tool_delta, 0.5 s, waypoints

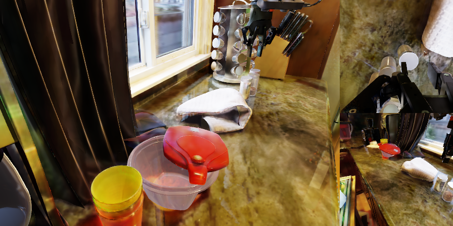R 307 179 786, -2 100 -6, -99 -3 -15, 36. Camera 371, -1 47 88, 100 1 0

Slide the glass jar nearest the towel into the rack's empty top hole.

R478501563497528534533
